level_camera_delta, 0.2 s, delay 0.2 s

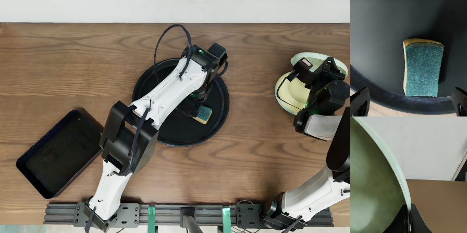R 490 616 401, 44 2 90, -2 -100 3, 3. L 57 689 280, 1 100 -4, 46 3 89, 76. Camera 787, 0 94 33, 100 0 0

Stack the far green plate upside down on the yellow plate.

R496499501501497501497 L488489499502500501501
